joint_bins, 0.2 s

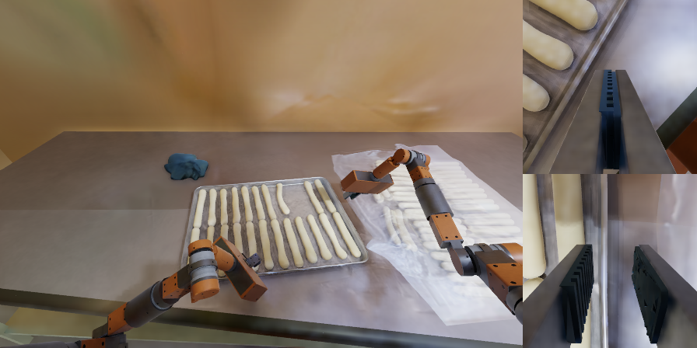R joints 155 -71 -107 -41 39 86 -7, 704 -367 92, 32 23 -92, 11 -97 -20, 23. L joints -107 -95 158 -120 -7 107 -22, 362 27 96, 26 -33 -91, -79 -61 0, 0. Torso joints 256. Base. Camera 57 0 730, 78 1 -63, 0 -100 0

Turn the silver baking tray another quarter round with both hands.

127 114 149 154 106 113 112 64 128 128 128 128 128 128 128 0 128 128 128 128
